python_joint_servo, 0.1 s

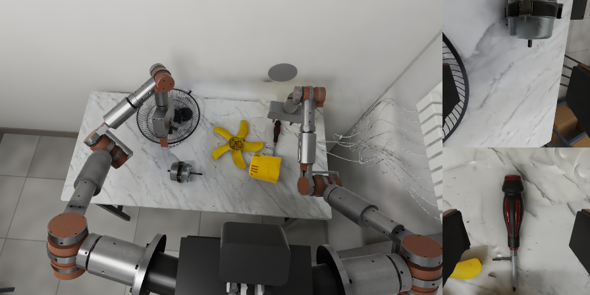R joints -46 107 107 -73 -26 101 8, 595 -179 116, 18 -3 -98, -12 -99 0, 67. L joints -142 -74 132 -79 -70 123 30, 454 292 174, -43 -1 -90, -90 4 43, 71. Camera -24 54 1246, 39 2 -92, 6 -100 1
right.servo_j([-0.800, 1.871, 1.870, -1.267, -0.451, 1.770, 0.138])
right.gripper.move(0.067)
left.servo_j([-2.476, -1.289, 2.301, -1.386, -1.217, 2.154, 0.532])
left.gripper.move(0.071)

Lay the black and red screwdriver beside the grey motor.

right.servo_j([-0.838, 1.823, 1.795, -1.216, -0.365, 1.719, 0.208])
right.gripper.move(0.057)
left.gripper.move(0.072)
